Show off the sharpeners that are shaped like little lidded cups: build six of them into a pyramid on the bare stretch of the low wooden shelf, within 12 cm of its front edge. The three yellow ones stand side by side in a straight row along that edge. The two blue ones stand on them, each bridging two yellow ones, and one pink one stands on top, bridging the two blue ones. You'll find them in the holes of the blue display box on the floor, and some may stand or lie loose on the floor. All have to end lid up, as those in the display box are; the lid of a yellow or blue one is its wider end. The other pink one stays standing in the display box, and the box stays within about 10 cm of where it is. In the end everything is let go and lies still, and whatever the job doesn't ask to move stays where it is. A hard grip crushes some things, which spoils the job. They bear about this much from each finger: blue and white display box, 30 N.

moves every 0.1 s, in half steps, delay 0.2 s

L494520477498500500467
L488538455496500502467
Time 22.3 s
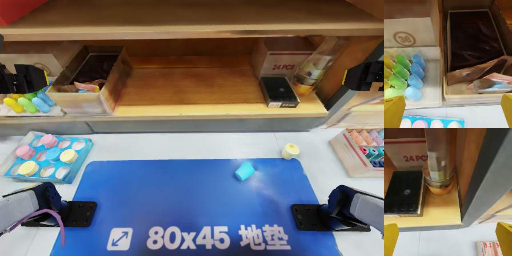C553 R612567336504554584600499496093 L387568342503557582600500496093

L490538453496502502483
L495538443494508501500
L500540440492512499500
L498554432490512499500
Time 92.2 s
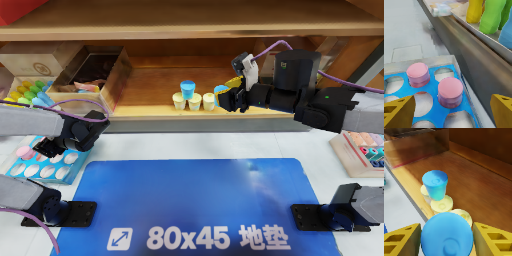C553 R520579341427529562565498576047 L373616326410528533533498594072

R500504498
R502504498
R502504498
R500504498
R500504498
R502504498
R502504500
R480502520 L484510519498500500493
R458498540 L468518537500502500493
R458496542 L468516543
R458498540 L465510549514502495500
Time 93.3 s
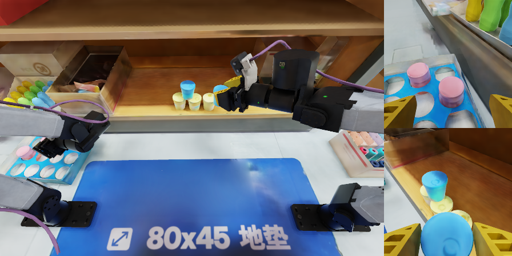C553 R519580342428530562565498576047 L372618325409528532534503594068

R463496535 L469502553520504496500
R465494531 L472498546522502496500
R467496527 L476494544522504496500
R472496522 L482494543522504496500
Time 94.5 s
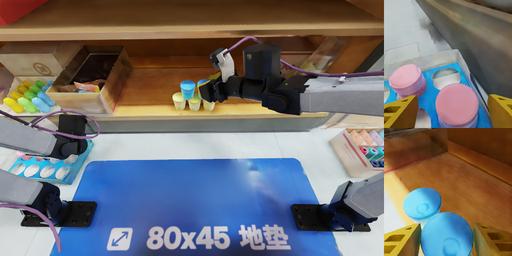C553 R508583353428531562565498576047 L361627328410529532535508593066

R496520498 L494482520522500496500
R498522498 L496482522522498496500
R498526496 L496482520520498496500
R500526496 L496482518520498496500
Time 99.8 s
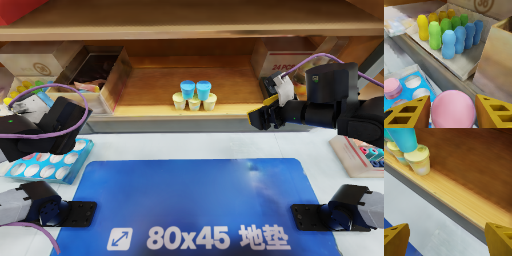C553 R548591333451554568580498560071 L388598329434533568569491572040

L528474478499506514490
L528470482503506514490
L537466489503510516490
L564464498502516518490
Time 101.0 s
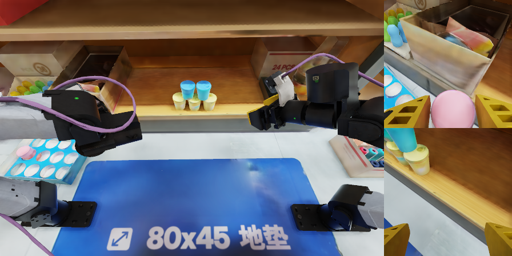C553 R548591333451554568580498559071 L422590330452535580583490554040

L556468507502518526490
L558468507502520526490
L562468508503520528490
L579464511506524525490
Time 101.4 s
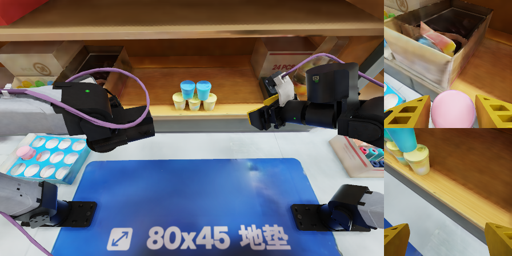C553 R548591333451554568580498559071 L432586332458534584587488549040

L565472510506520523490
L565474510506520521490
L573470511506520521490
L589466512508524519490
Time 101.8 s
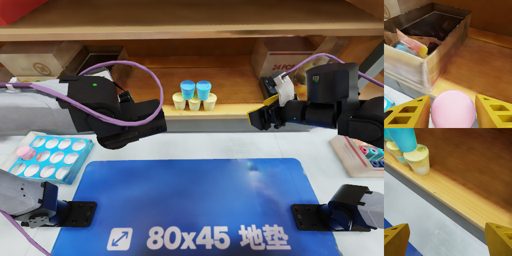C553 R548591333451554568580498559071 L443581334465533588591491540040

L573474511508520519490
L574476507508520519490
L580476507508520517490
L594472507509522515490
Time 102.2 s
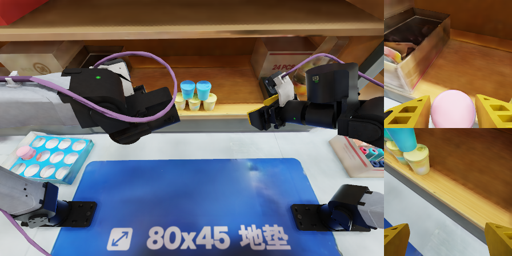C553 R548591333451554568580498559071 L453577336473532591595492531040

L574478503509518515490
L576480499509518515490
L583484496509520515490
L597482495509522513490
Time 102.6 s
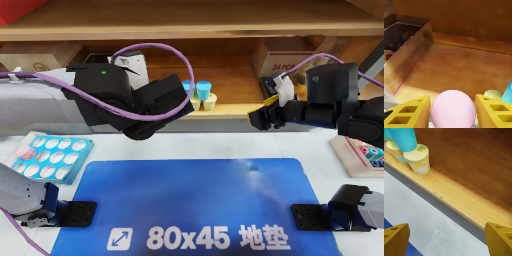C553 R548591333451554568580498559071 L465573337482531593598494521040

L603486489507522511490
L606490486507522509490
L596496483505520509490
L586502482503516508490
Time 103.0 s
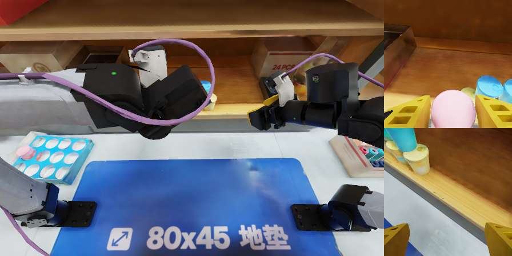C553 R548591333451554568580498559071 L478569337492528596599495510040

L576504483501512506490
L568508484499510506490
L556514485499508506490
L547518486499506508490
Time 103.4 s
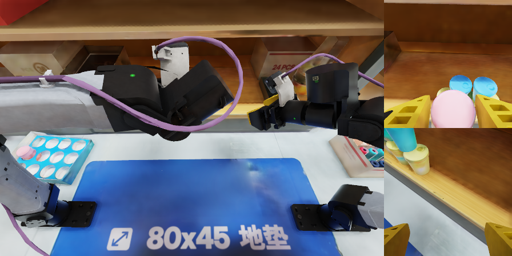C553 R548591333451554568580498559071 L489566336499526597600495502040

L541520488497506510490
L537520487497504510490
L533522487497504512490
L529526487497504514490
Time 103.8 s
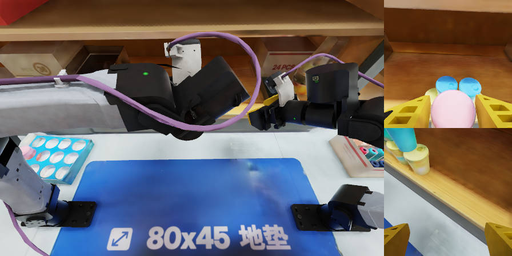C553 R548591333451554568580498559071 L495564335502526597600493500040

L527530486497502516490
L527530486497502516490
L521530488497502514490
L513532487497502514490
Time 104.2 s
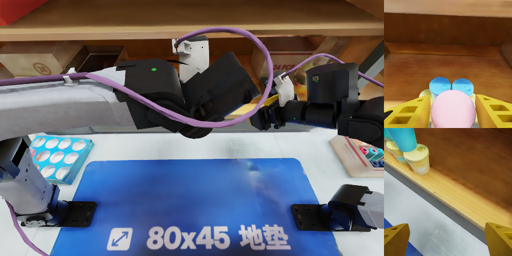C553 R548591333451554568580498559071 L499563335502526597600493500040

L509532489499502512490
L511530489499502510490
L511530489499502510490
L511530489499502510490
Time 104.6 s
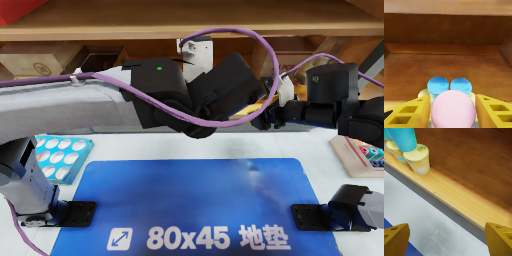C553 R548591333451554568580498559071 L500563335502526596600494499040

L509530491499502510490
L507526493499500510490
L500518498499500508490
L496510500
L494502499
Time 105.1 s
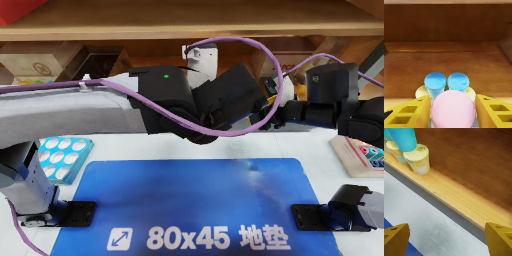C553 R548591333451554568580498559071 L501566334503527596600497498040

L494498499
L496496502
L496494502
L496494500
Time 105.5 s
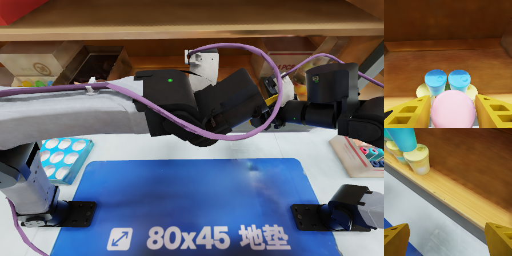C553 R548591333451554568580498559071 L501568334502528596600500498040

L496494500
L496494500
L496494500
L496494500
L498494500
L498494500
L498494500
L501488530
L502484560500498498490
L506484563
L504484583
L510486583501502494490
L516488564501506492490
